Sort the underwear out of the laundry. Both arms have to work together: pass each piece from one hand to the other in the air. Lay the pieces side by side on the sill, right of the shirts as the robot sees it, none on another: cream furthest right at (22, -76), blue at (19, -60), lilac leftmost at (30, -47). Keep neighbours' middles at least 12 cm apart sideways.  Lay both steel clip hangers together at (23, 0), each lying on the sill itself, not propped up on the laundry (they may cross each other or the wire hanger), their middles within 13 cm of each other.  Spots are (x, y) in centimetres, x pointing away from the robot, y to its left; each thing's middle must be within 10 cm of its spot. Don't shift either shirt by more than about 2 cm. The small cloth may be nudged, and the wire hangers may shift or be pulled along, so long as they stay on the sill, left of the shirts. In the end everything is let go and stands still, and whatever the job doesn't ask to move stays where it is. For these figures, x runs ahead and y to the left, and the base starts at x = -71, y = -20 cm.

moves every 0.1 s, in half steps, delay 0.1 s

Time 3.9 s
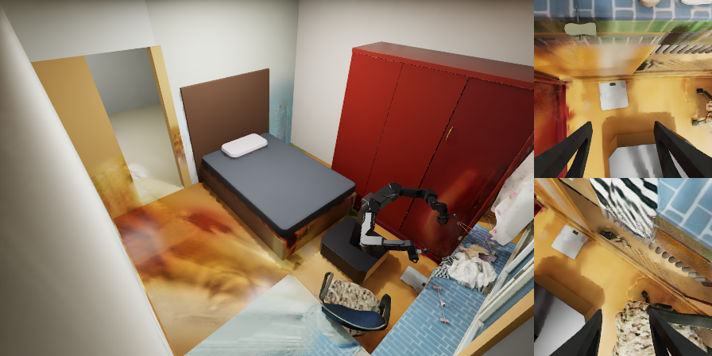C537 R796944561545588487472500404046e704926595 L901941651523588457420492441061e904917742

B520496499
B520496499
B519495498
B519495498
B519495499
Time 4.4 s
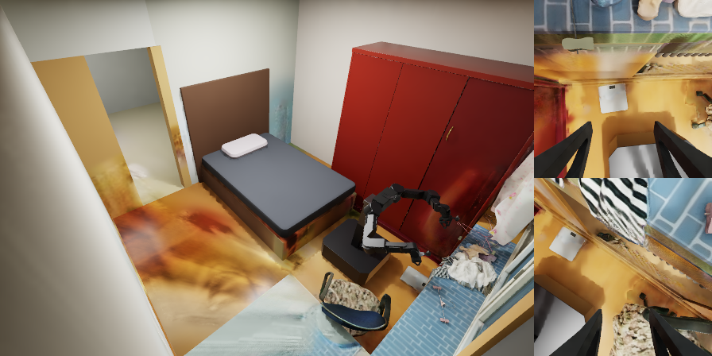C537 R798944556545588486472500404046e706926589 L904941645523588457420492441061e907917736

B519495499
B520495498
B520496498
B520496498
B520496499
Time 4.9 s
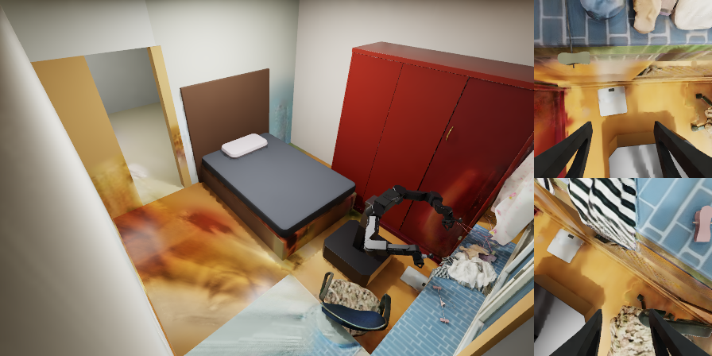C537 R801944550545588486472500404046e709926584 L906941639522588457419492441061e910917730

B519495499
B519495499
B519495498
B519495499
B520496498
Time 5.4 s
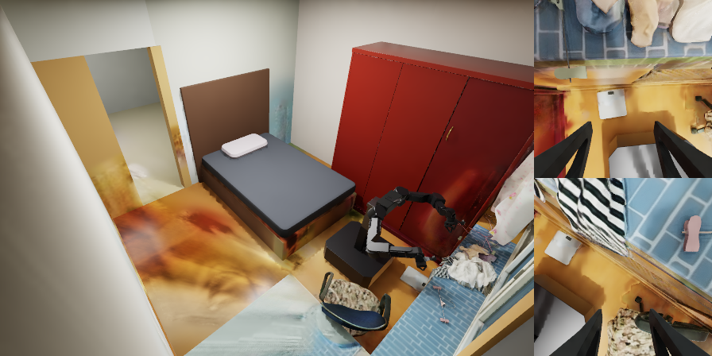C537 R803944545545588486471500404046e711926579 L909941633522588457419492442061e913916724

B520496498
B520496499
B520495499
B519495499
B519495498
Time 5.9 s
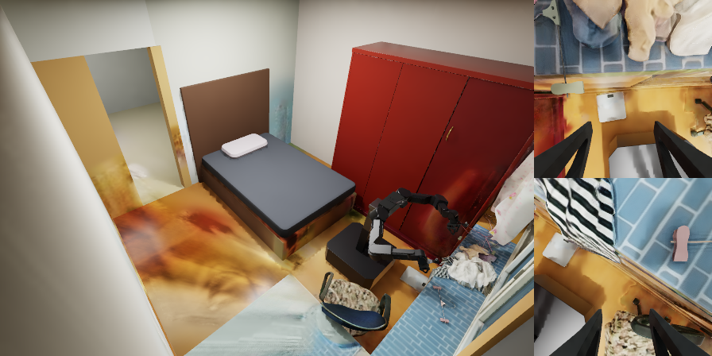C537 R806944539545588486471500404046e714926574 L912941628522588457419492442061e916916718

B519495498
B519495498
B520495499
B520496499
B520496499
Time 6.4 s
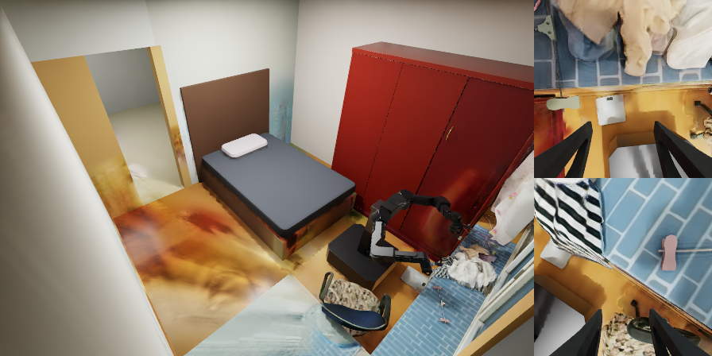C537 R808944533545588486471500404046e716926568 L915941621522588457419492442061e919916712

B520496498
B519495498
B519495498
B519495499
B519495499
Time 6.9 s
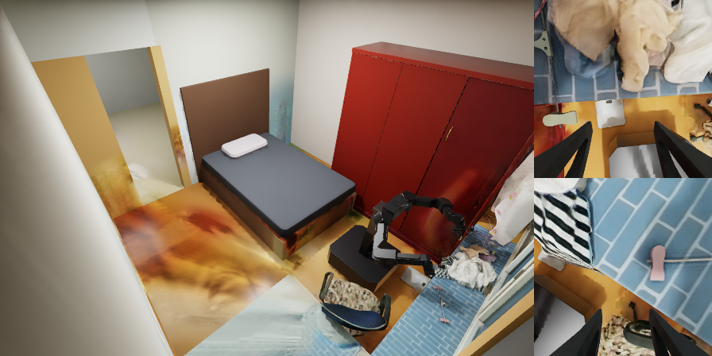C537 R810944528545588486470500404046e719926563 L917941616522588457419492442061e922916707

B520496499
B520496499
B520496498
B520495498
B519495498
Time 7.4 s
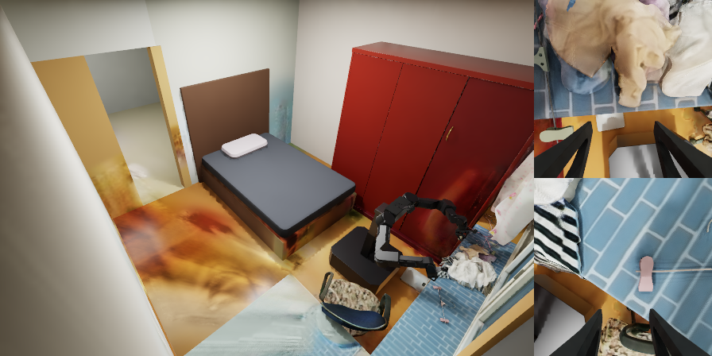C537 R813944522545588486470500405046e721926558 L920941609522588457419492443061e925916700

B519495499
B519495499
B514496499
B510497499
B505498499
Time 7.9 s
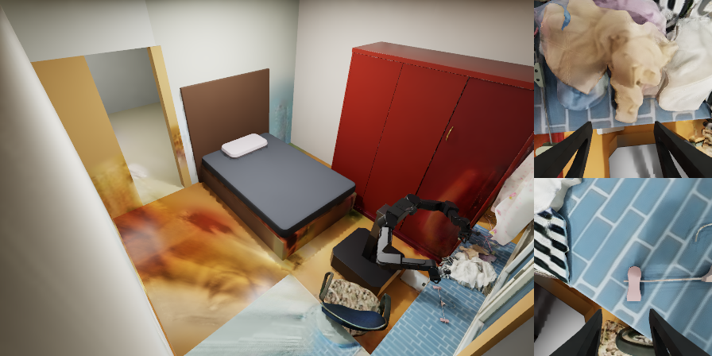C537 R815944518545588486470500405046e723926554 L922941605522588457418492443061e927916696

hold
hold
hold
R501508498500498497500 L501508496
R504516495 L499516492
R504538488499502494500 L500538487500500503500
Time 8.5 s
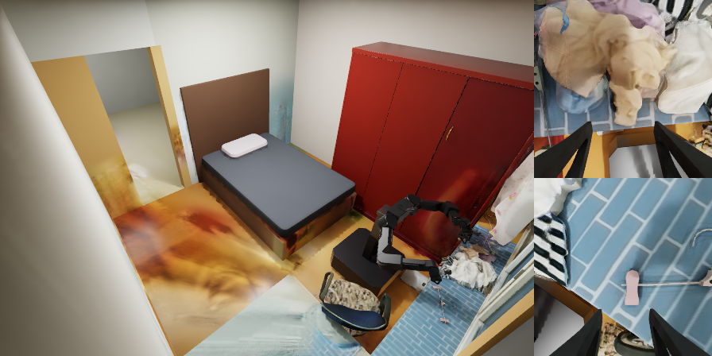C537 R816943517547587485471499404046e723925553 L922940604522587456418492443061e928916695

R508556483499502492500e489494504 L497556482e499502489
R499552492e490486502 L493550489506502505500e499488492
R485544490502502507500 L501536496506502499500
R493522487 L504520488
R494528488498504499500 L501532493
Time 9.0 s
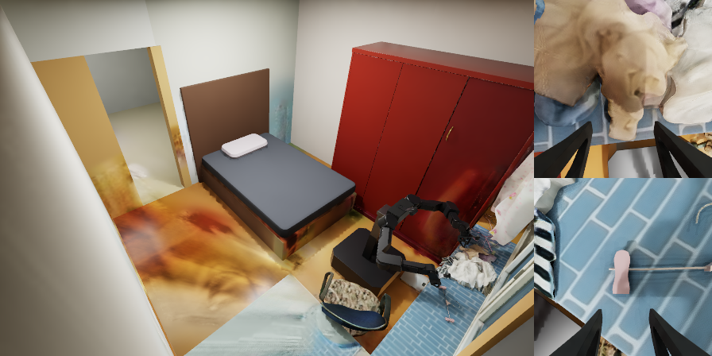C537 R819952515552584485472500404046e722925553 L922949601521587457418492443061e927916694

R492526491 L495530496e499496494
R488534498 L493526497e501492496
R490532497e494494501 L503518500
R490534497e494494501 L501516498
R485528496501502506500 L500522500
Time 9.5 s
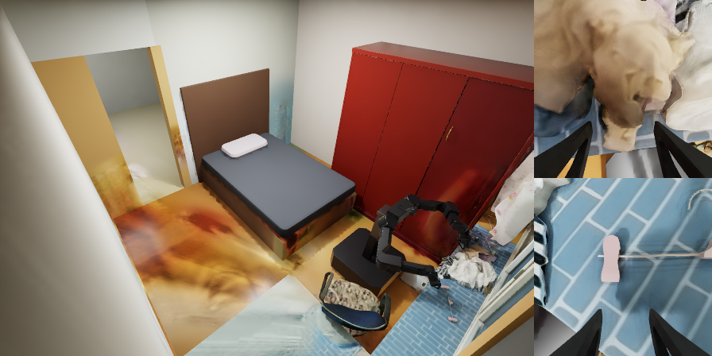C537 R819958515551585485472500404046e722925553 L922954600520587456418490444061e927917693

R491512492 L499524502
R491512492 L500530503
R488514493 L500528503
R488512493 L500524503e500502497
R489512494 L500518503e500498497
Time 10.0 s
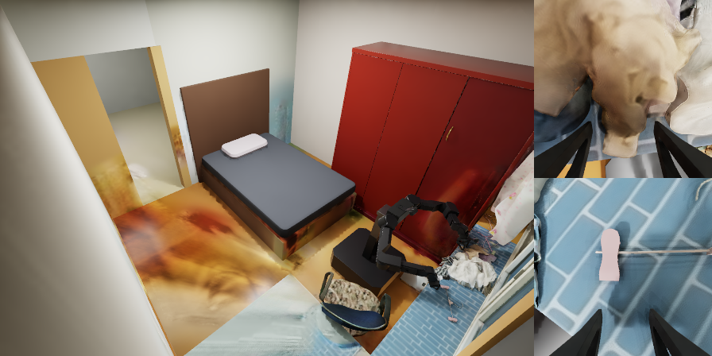C537 R819958515552584484471500404046e722925553 L921957600520588456418490444061e927918693

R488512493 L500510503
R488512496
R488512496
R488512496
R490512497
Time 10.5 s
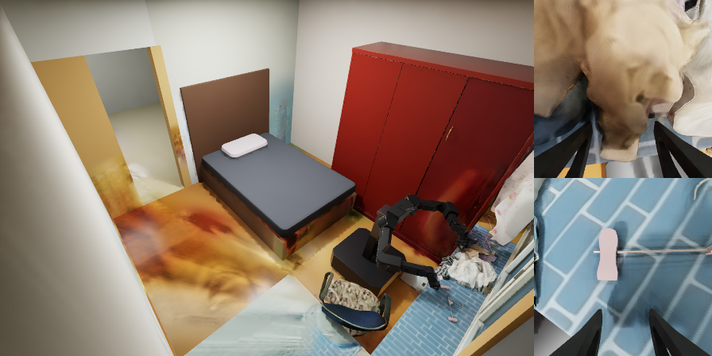C537 R818959514552584484471500404046e722925553 L921958600519588457418491444061e927917693

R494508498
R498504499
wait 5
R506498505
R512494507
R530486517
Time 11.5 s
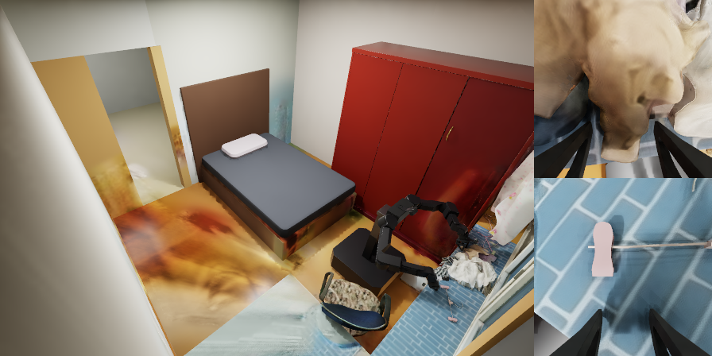C537 R818959514551585483469500405045e723926553 L921958600520588457418491444061e927917693

R545480524500500500500
R561484523
R565486521498492496500
R550490514498494496500
R537492504
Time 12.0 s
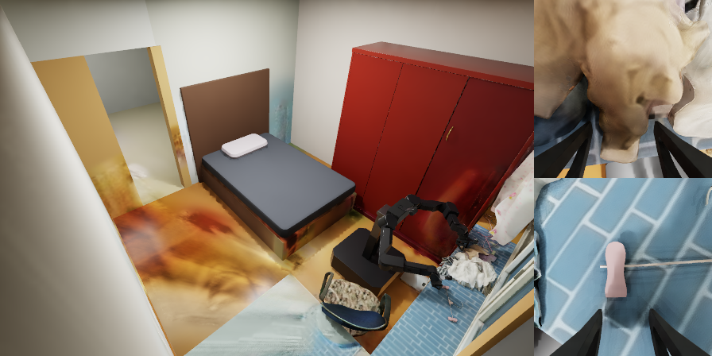C537 R825959516550585483468500405045e727927551 L921958600520588457418491444061e927917693

R531494499
R536496500e526490490
R534498502e526488490
R532500505
R532502505
